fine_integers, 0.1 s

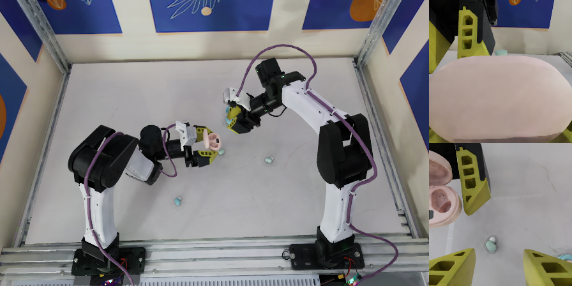R 373 -49 142, -3 75 -66, 100 -3 -8, 38. L 306 6 123, 11 -99 -1, -99 -11 2, 58. Camera -179 -1 959, 51 0 -86, -2 -100 -2
37335,-4869,14205,-17596,-16447,-7091,3792,30650,556,12271,13119,-11415,12696,5815

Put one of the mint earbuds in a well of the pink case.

38200,-3990,14961,-18189,-15838,-8564,3696,26430,1314,12933,12608,-11791,12332,4752
